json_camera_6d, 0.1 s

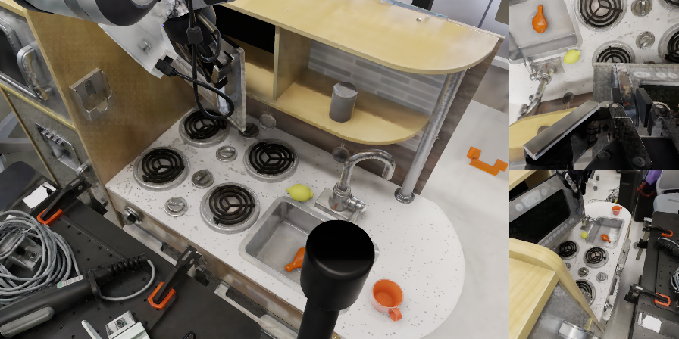R -65 -149 717, 20 48 86, -65 -59 48, 20. Camera 812, 0 -63 -77
{"arm": {"position": [-0.065, -0.149, 0.717], "rotation": [-0.735, 0.651, -0.191, -0.648, -0.591, 0.480], "gripper": 0.020}}

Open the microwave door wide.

{"arm": {"position": [-0.124, -0.128, 0.700], "rotation": [-0.786, 0.604, -0.131, -0.574, -0.634, 0.518], "gripper": 0.000}}
